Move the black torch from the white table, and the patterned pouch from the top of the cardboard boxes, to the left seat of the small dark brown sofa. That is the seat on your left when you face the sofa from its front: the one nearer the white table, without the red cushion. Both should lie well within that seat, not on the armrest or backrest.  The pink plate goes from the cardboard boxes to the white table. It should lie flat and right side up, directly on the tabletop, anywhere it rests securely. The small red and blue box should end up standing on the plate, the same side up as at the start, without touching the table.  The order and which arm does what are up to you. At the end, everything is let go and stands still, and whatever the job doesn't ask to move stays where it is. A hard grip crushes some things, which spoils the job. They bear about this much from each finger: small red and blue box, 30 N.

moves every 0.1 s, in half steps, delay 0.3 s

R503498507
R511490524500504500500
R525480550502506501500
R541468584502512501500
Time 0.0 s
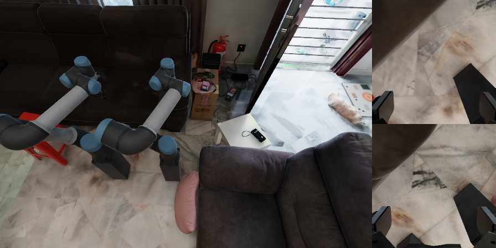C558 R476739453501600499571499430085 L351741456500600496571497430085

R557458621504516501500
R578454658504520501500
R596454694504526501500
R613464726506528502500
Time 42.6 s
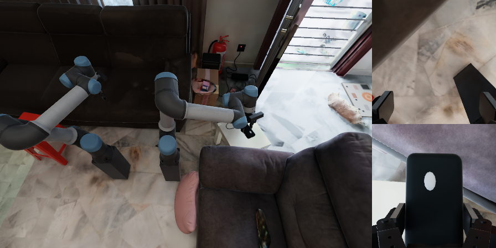C558 R602751394513594468408499460054 L351741456500600496571497430085

R424372381500540500490
R441400407498532499490
R440396406498532499490
R436394404498534499490
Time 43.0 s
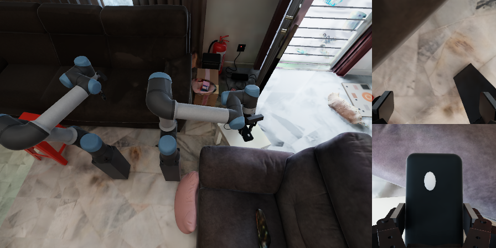C558 R594739383508594467404499473054 L351741456500600496571497430085

R450414422498528499490
R465438444500520500490
R479462467500512500490
R490480482500506500490
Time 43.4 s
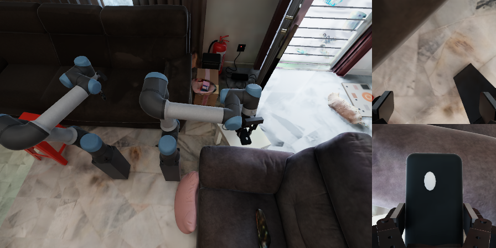C558 R586726371503594466401499487054 L351741456500600496571497430085

R497488491
R501494496
R501496498
hold
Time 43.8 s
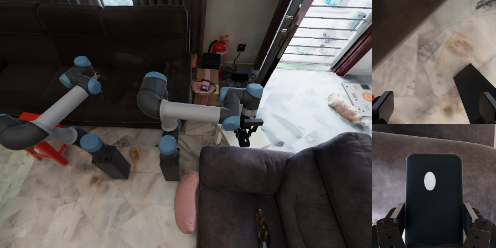C558 R582720366501594466400498493054 L351741456500600496571497430085

hold
hold
hold
R509506494
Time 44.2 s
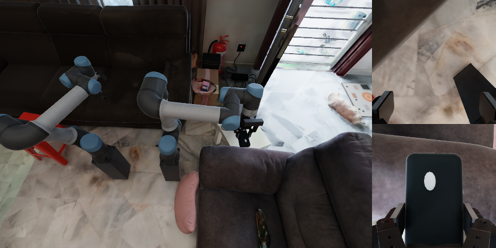C558 R582720365501594466400499494054 L351741456500600496571497430085

R527524470
R555550431503500499490
R582584382
R601622327
R584608349
R584634309503500502490
R574660269
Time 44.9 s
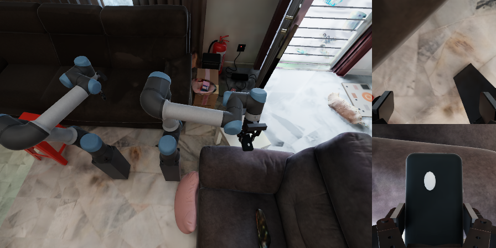C558 R588724358502594466400500494054 L351741456500600496571497430085

R556634307
R541660264
R522624323
R506652282503500499490
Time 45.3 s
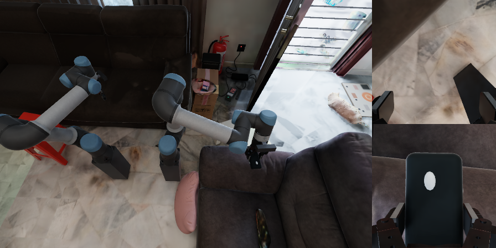C558 R599738336502594467400500494054 L351741456500600496571497430085

R498618334
R478648292
R453672264500500500490
R455644306
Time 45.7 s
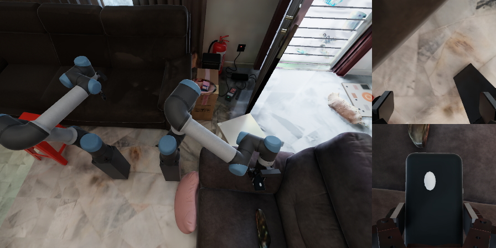C558 R603754311502595467400500494054 L351741456500600496571497430085

R431658290
R414658296497498501490
R425626344
R418624351
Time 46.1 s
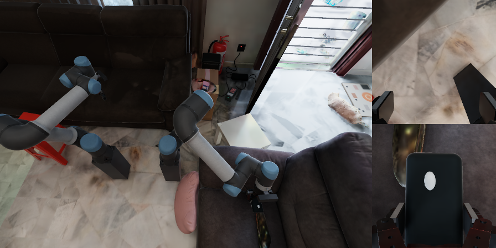C558 R600771286502594467400500495054 L351741456500600496571497430085

R419610375499498502490
R430592402
R448568433
R466544461
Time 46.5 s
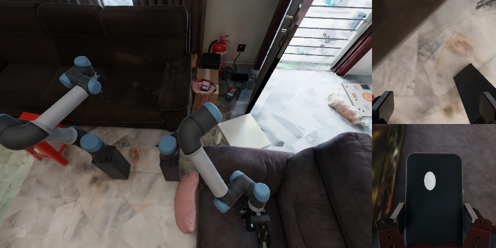C558 R592787264503594466400501494054 L351741456500600496571497430085

R480528482
R490518493
R493514500
R496512502
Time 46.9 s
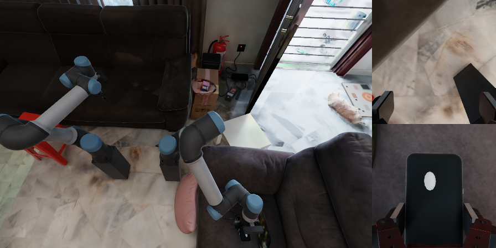C558 R585795255502594465400500494054 L351741456500600496571497430085

R496510502
R498506503
R499504502
hold
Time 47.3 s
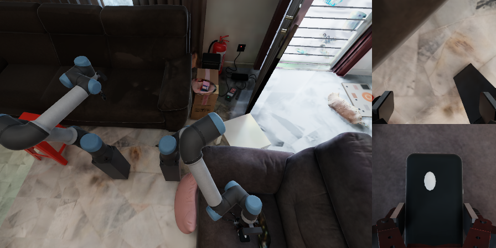C558 R584796254502594466400500494054 L351741456500600496571497430085

hold
hold
hold
R500500500
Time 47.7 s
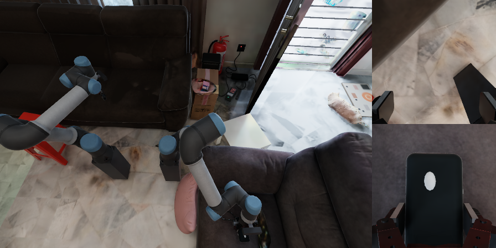C558 R584797254502594466400500494054 L351741456500600496571497430085

R500502500
R500504500
R500506500
R500508500
R500508500
R500508500
R500508500
R500508500
R500510500
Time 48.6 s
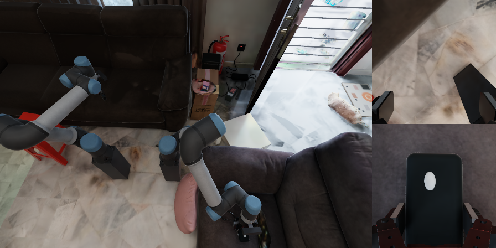C558 R584798254502594466400500493054 L351741456500600496571497430085

R500510500
R500510500
R500510500
R500510500
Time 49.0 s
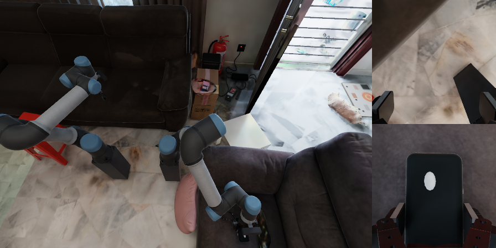C558 R584798254502594466400500494054 L351741456500600496571497430085

R499510502
R499510502
R499508502
R500500500
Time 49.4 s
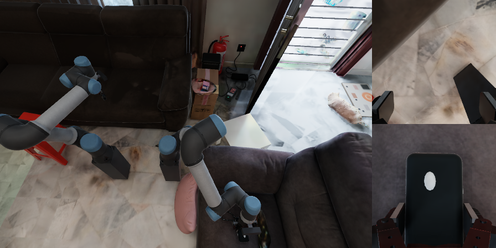C558 R584799254502594466400500494054 L351741456500600496571497430085

hold
hold
hold
R500500500500500500531
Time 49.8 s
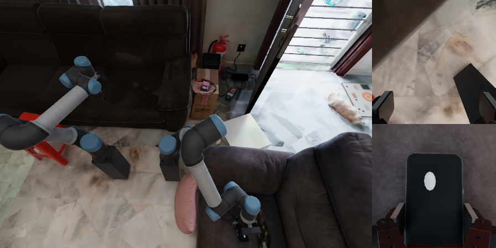C558 R584800254502594466400500494054 L351741456500600496571497430085

R500500500500500500531
R500500500500500500531
R500500500500500500531
R500500500500500500531
R500500500500500500517
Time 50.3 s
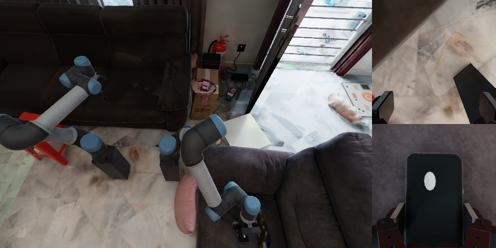C558 R584800254502594466400500494054 L351741456500600496571497430085

hold
hold
hold
hold
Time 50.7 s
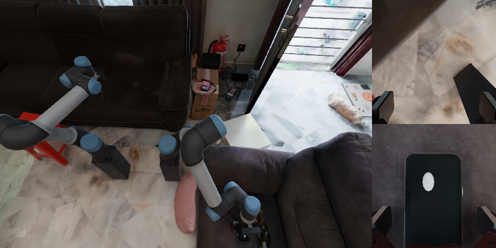C558 R584800254502594466400500494085 L351741456500600496571497430085

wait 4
R500460500
R500420500
R499388531
R499368559498502499500
R500360588
R501358608
R499392590
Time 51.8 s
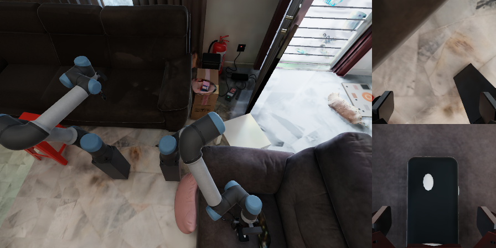C558 R584793255502594466400500494085 L351741456500600496571497430085

R498392594497502501500
R498390599
R497380610497504501500
R498372620
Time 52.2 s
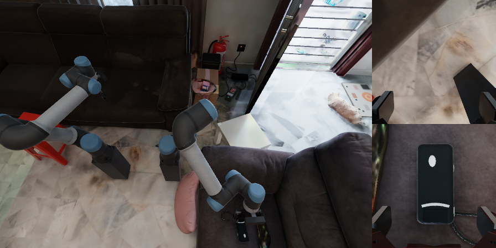C558 R584778266502594466400500494085 L351741456500600496571497430085

R496366627496504499500
R496396598
R498394599
R498390599496504499500
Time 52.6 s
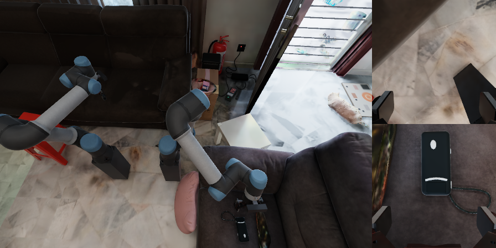C558 R584764278501594465400500495085 L351741456500600496571497430085

R498378609
R499368619
R499394593
R498392594498504499500
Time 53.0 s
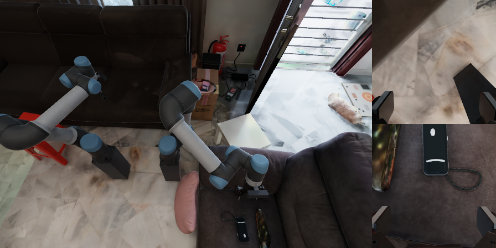C558 R584752291501593464400499497085 L351741456500600496571497430085

R498388599
R498376609496504499500
R498400587
R498426561
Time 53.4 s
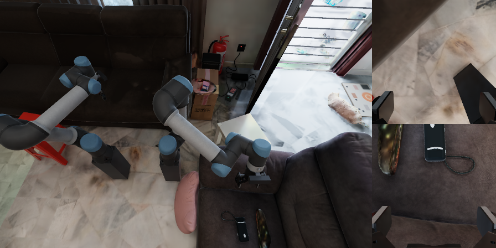C558 R583739303500593464400499498085 L351741456500600496571497430085

R498454537
R500474519
R499484509
R499488504
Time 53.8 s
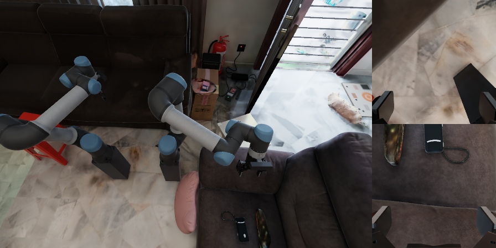C558 R583728314499593463400499499085 L351741456500600496571497430085

R501492503
R500494500
hold
hold
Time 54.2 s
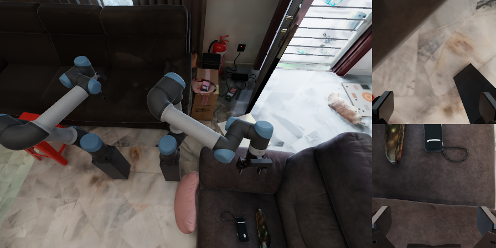C558 R583725315499592462400499499085 L351741456500600496571497430085

hold
hold
hold
R502506504503498499500
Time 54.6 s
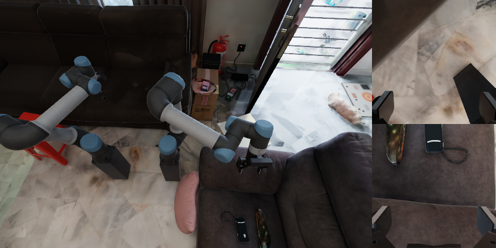C558 R583725315500592462400500499085 L351741456500600496571497430085

R507518519508496503500
R510534543517492504500
R516556575528488509500
R519578610537484512500
R520598649550480516500
R515612686561478520500
R505620723572476525500
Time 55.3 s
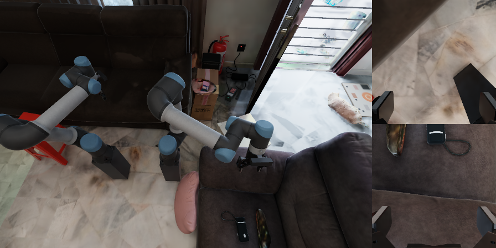C558 R584727319500594467400499497085 L351741456500600496571497430085

R501594682557482523500
R487592706564482527500
R473586731570484531500
R457584771580484538500
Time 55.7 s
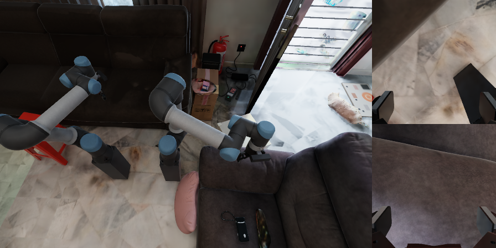C558 R587739339495599489401493487085 L351741456500600496571497430085

R460566722567488532500
R446554744573490538500
R432538761577496543500
R443526709561498538500
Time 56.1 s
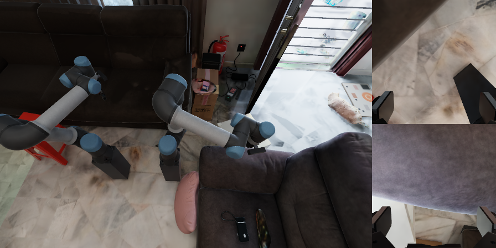C558 R585750366483597516404487477085 L351741456500600496571497430085

R429514733568502546500
R421498749572506554500
R434496700557506544500
R426482719562512555500
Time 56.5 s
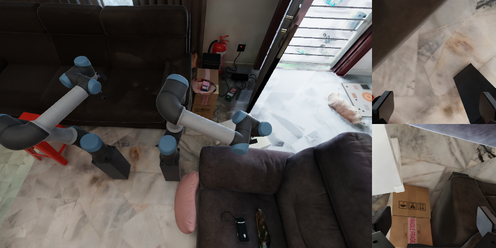C558 R579755394468585542407481469085 L351741456500600496571497430085

R425470728561520564500
R425460747563526575500
R442466696548524562500
R449464696543528569500
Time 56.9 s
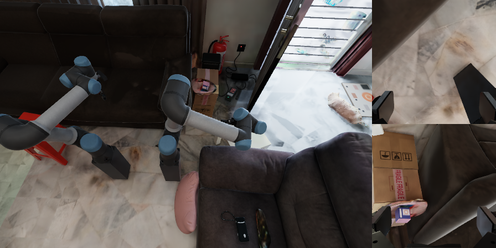C558 R570754420455563563411471465085 L351741456500600496571497430085

R457468694537534575500
R463474703532540583500
R470488707525548590500
R477510700514552593500
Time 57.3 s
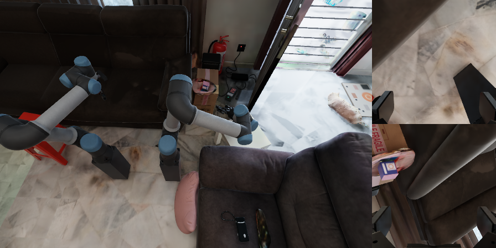C558 R563749446449533579417455466085 L351741456500600496571497430085

R483536687502552592500
R484564671490552589500
R480590654478550586500
R474614636468546579500
